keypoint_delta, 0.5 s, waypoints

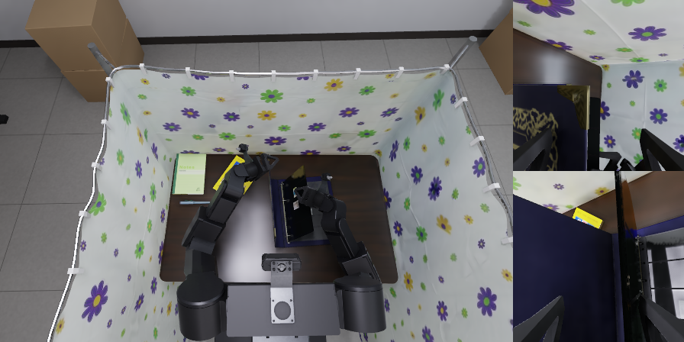R 168 1078 375, -55 63 55, 77 64 3, 60. L 43 1002 466, 76 45 47, 49 -87 5, 71. Camera 1289, -1 92 40, 100 1 0

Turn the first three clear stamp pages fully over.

R503485501503499503498491510 L499501501501499498501500498
